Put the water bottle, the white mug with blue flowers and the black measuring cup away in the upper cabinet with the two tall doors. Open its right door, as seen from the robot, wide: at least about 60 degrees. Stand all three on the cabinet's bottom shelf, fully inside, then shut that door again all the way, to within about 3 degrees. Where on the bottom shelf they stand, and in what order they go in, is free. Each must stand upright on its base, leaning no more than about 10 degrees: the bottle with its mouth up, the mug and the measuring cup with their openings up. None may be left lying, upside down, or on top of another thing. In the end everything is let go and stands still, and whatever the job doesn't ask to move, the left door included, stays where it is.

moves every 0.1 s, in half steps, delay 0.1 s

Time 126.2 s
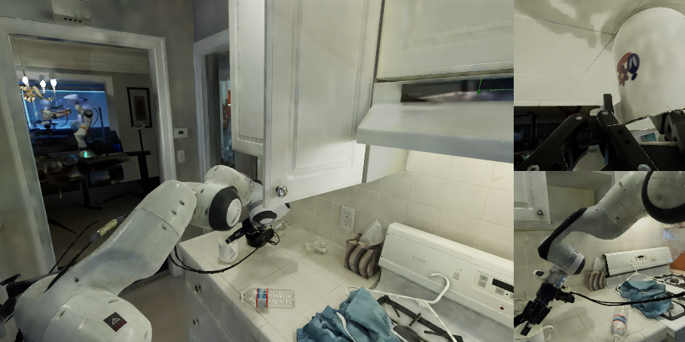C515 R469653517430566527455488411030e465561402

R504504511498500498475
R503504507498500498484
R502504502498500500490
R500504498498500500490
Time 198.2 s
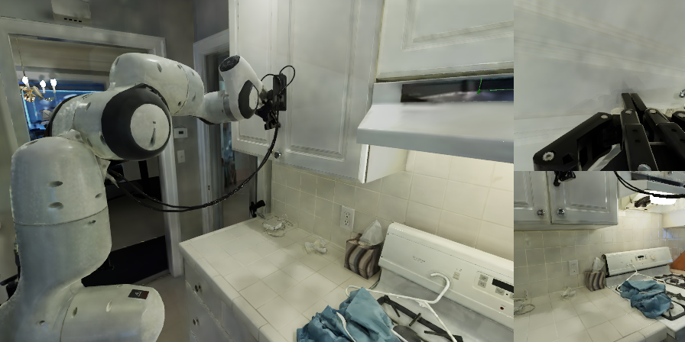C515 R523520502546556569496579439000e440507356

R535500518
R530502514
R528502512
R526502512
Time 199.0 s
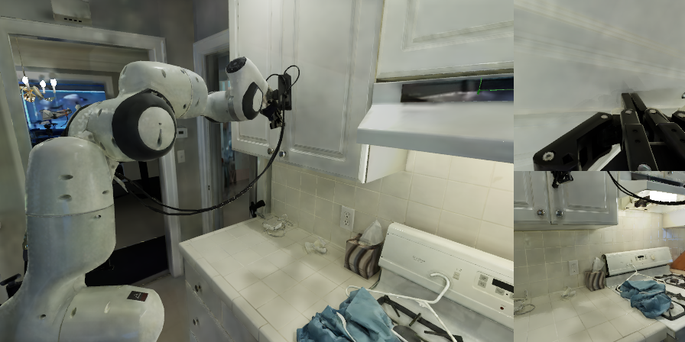C515 R528519507547554570497580440000e441509363

R513506499
R511506496
R511506494
R511506494
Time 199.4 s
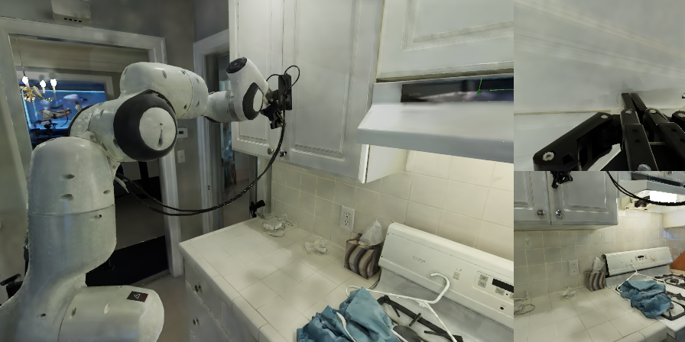C515 R528519507547554570498580440000e441510364

R507504495
R502502498
hold
hold
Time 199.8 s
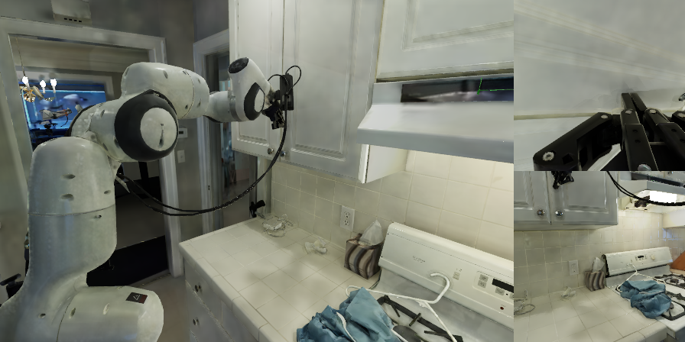C515 R529520507547555570498579439000e441510363

R490502490
R477502481
R455502462500502500540
R435504448500502502540
R434504445501500504540
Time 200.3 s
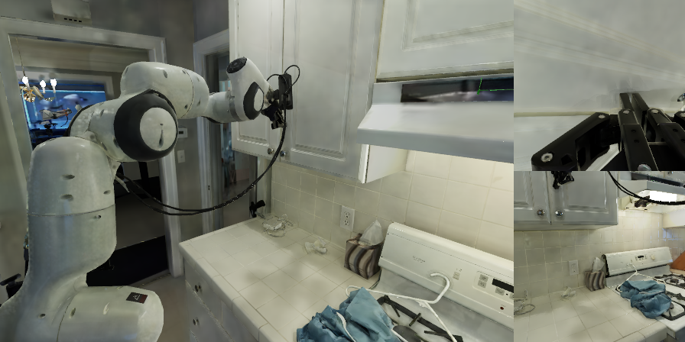C515 R528519506548554569499579438008e441509362

R430506442503498507540
R437510442503498507540
R440514446503498507540
R441516451503498507540
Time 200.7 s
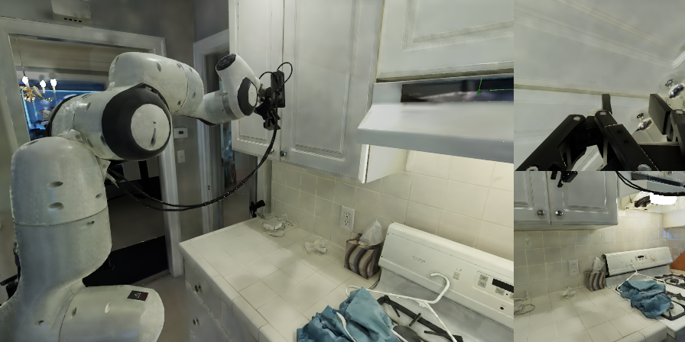C515 R522518501549554568499579438042e440506354

R447516458503498505537
R452516463501498504529
R456516466501498504520
R458514469501498504512
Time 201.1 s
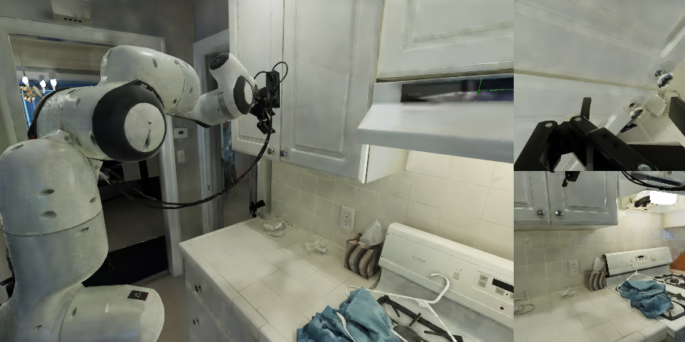C515 R518518497548555568499579438076e440505348

R460514467
R462514467
R467514471
R471514473
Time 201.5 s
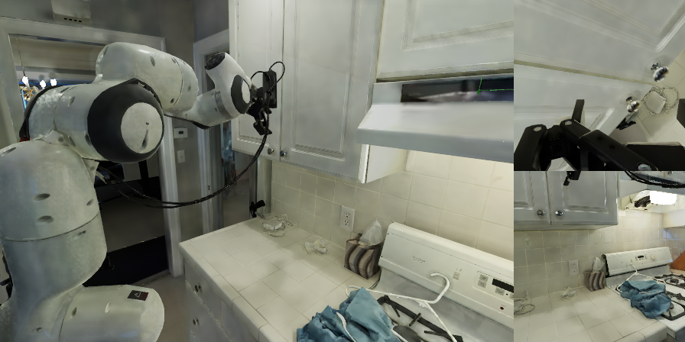C515 R515518495548554569499579438083e440504345

R476514479
R478514479
R479514481
R479514481
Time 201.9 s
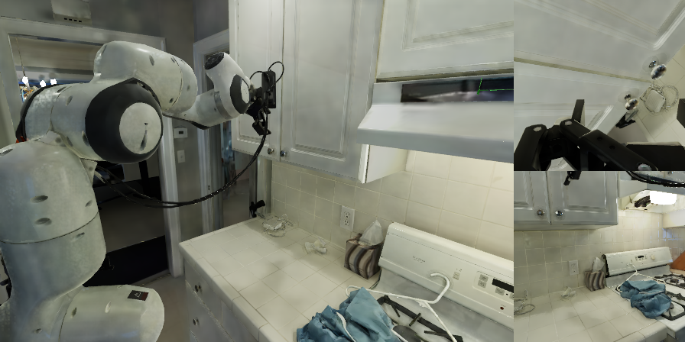C515 R514518495548555569499579438083e440504344

R479512483
R484508487
R491504492
R498502498
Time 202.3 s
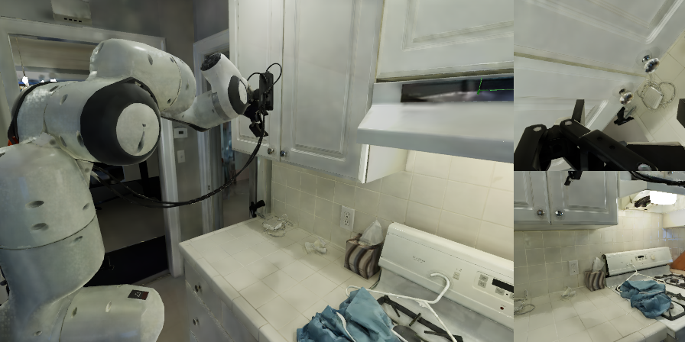C515 R512520493547555569498579439083e440504341

hold
R505500505
R505500505
R505498505
R505498505
R505498505
R505498505
R503498505
R503498507
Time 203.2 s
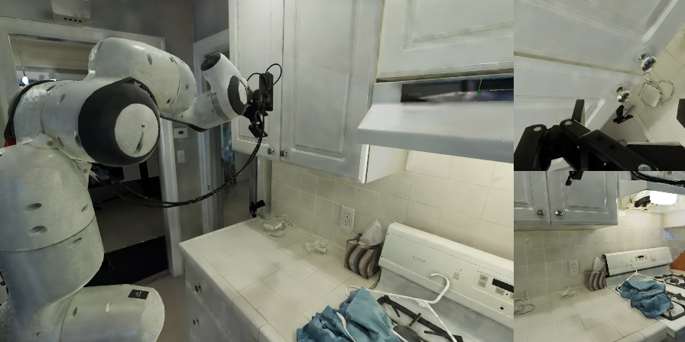C515 R511520492546555569497579438083e440504340

R503498507
R503498505
R503496505
R503494505
R504496503
R502498502
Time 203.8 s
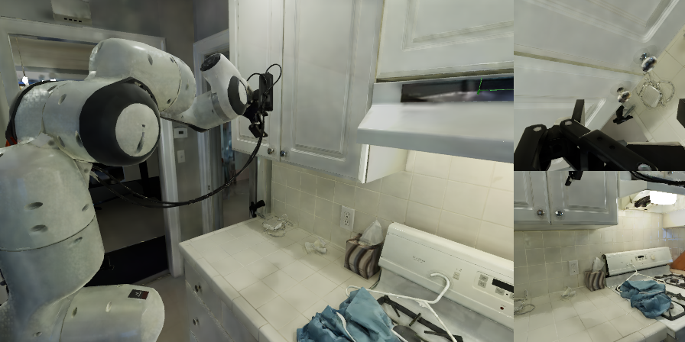C515 R511520492547555569498579438083e440504340

hold
hold
hold
hold
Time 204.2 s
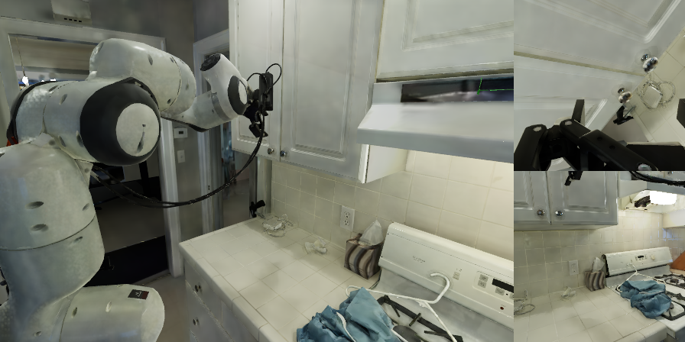C515 R511520493547555569498579438083e440504341

hold
hold
hold
hold
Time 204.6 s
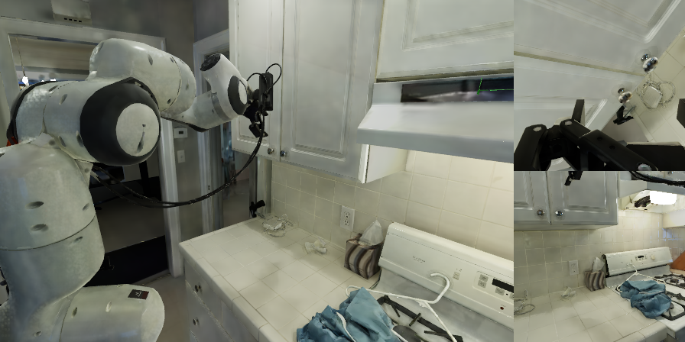C515 R511520493547555569498579438083e440504341

hold
hold
hold
hold
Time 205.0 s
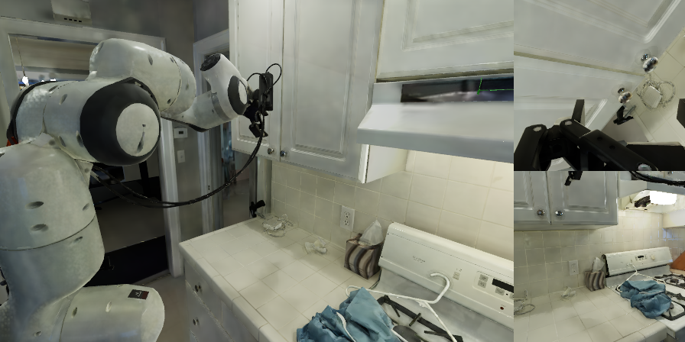C515 R511520493547555569498579438083e440504341

done
